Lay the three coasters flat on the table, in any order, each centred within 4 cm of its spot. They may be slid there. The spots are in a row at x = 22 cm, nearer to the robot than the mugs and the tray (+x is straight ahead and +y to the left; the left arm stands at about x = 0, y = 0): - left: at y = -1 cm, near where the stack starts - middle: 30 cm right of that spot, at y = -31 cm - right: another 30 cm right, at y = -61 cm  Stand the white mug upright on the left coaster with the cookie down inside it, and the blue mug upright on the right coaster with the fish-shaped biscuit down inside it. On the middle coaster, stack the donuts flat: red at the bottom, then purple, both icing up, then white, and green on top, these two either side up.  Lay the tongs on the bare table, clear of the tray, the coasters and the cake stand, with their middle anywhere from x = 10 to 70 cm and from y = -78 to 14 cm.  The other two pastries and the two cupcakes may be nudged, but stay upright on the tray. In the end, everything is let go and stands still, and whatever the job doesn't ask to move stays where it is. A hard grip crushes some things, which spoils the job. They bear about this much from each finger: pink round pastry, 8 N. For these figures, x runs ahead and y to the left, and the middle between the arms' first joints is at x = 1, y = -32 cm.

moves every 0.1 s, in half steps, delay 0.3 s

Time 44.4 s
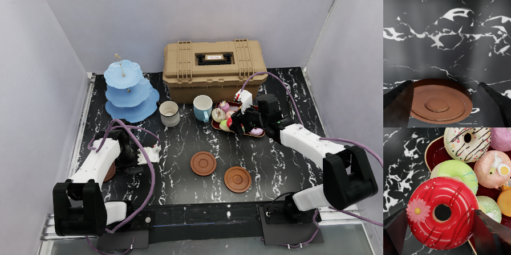C559 R538704376439556556568501574059 L430719337511599507510506401059

R460540443493490496490 L435514484489496498500
R460538446493492496490 L436514490489498498500
R460536446495492497490 L430510495490496497500
R449536434495488497490 L412506496492490498500
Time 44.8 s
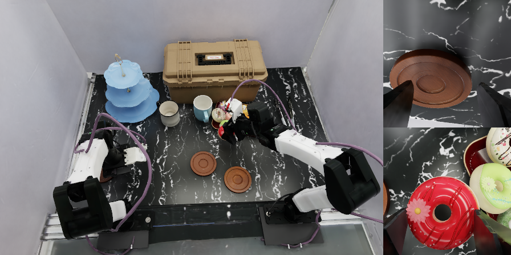C559 R528706367434557549561501580059 L418719336510599507517506402059

R461536444493492496490 L427504501492494498500
R464532448493492496490 L430504500495496497500
R461532448495494497490 L427506501495496497500
R451534438494490494490 L412506498495490497500
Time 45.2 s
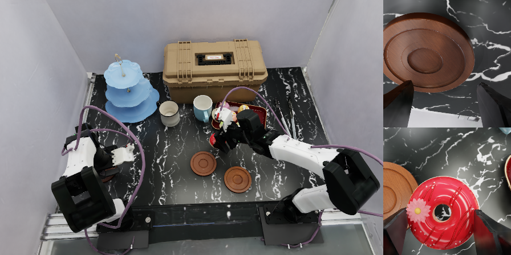C559 R519708359430557543553501585058 L406720334510599506525504403059

R462536447494492494490 L427508501495492497500
R475552459492496493490 L447524503495496497500
R486564473494500491490 L463536503495500497500
R488574474492500490490 L467544504495498497500
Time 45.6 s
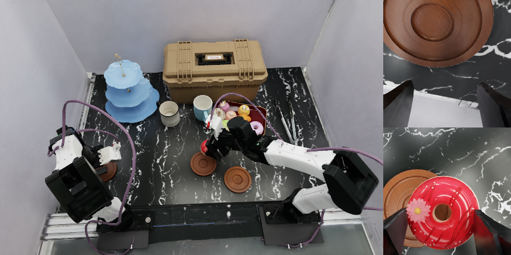C559 R510707351426556537545501589058 L395720334509599507531504405059

R490576470492500490490 L467544504
R498564480492502490490 L475534503
R506560490494504491490 L486532501
R512558496495506492490 L493532500
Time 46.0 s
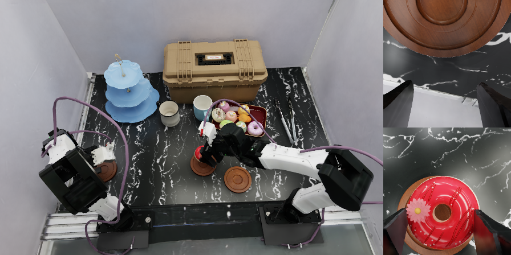C559 R505710346424556533541502591058 L389723334510599507533503406059

R515562495494506491490 L498536496493500496500
R519564493494506491490 L500540493491500495500
R516562493494504491490 L504542489491500495500
R516562493494504491490 L506542487491500495500
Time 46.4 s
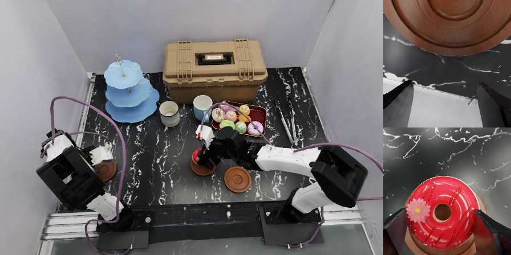C559 R503713345423556532540502592058 L386725336508599508534505406059

R516558493494504491490 L506538487491500495500
R517552491495504490490 L504534489491500495500
R518546490495504490490 L504530489490500494500
R518544490495504490490 L506528487490500494500
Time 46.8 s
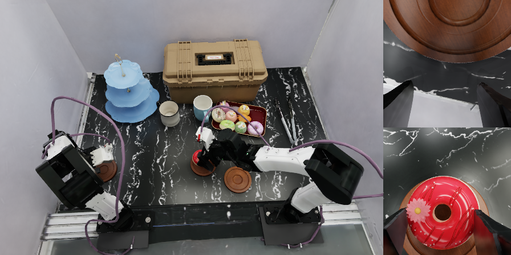C559 R503717345423556532540502592058 L386727336508599509534506406059

R520544491494504491490 L507526485490500494500
R520544491492504490490 L507524485490500494500
R518540490492504490490 L507524485490500494500
R512526496495504492490 L507522485491500495500
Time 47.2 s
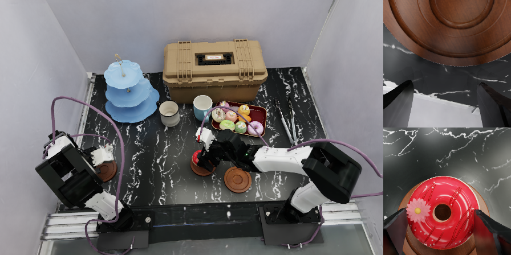C559 R502717345423555533540502592058 L386728336508599509534506406059

R505510499 L504514489493500496500
R503504499 L501506494
R502504497
R502502497
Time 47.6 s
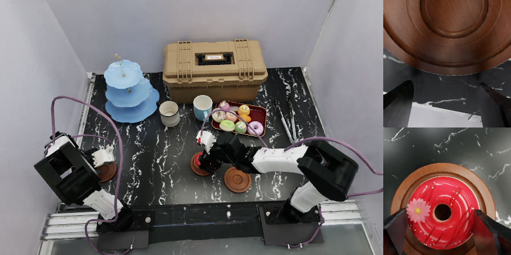C559 R505722344426559532542502591058 L387731335511599506534502406059

R502502497
hold
hold
hold
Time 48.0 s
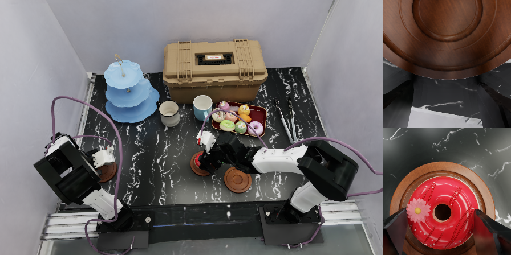C559 R505723344426559533542502591058 L387732335511599505534501406059

hold
hold
hold
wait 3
R499498502502500501528
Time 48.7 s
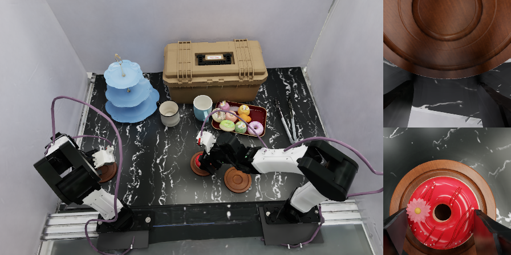C559 R505723344427560533542503591058 L387732334511599504534501406059

R499498502502500501528
R497498501502500501524
hold
hold
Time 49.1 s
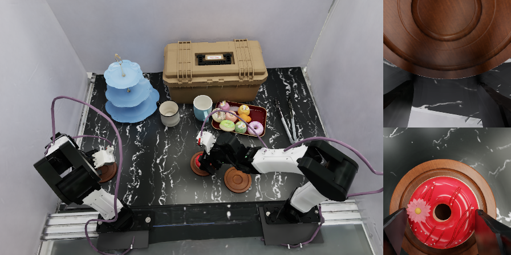C559 R505723344427560532542503591072 L387732334511599504534500406059

hold
hold
R499472502 L520498505500504500500
R499444502 L540494510500506500500
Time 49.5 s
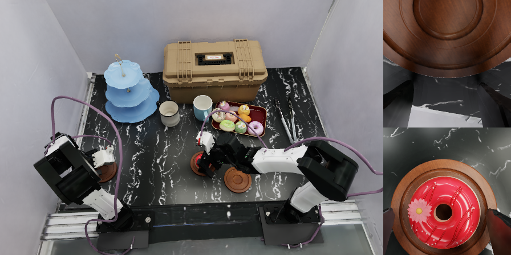C559 R505723344427560532542503591085 L387731335511599504534501406059

R505428491500490496472 L568496522500520500500
R507414485502482492472 L587496529500530500500
R504430486502482492480 L572498516500524500500
R517468473500472484500 L575500508500524500500
R524500461498466476500 L579502505498528499500
R522506464499468478500 L569502502498524499500
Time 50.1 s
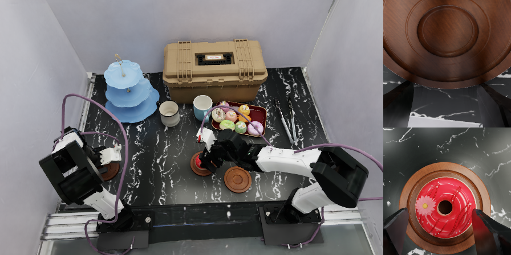C559 R505714343427560532540501591058 L395731340511599503521501402059

R518498462501462479500 L580504504498530499500
R516490458502458480500 L584506497498530499500
R509484466503464488500 L566506491500524500500
R512484461502460485500 L561506492501522498500
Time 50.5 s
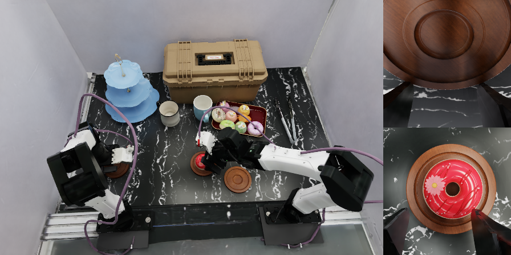C559 R509716339431568523530498595058 L405730343511599502505501400059

R516488458501458482500 L547506491501516498500
R518490450502452478500 L536506491501510498500
R521494445502448478500 L528504491501508498500
R527498444499446474500 L516504489
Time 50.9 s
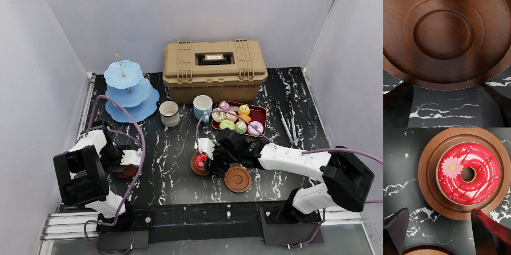C559 R512717335435575513515496599058 L414731344511599499490500400059

R530502443499446474500 L509502489
R530500443499446471500 L509502489
R531506441497446470500 L509502489
R535512442495448469500 L508502491
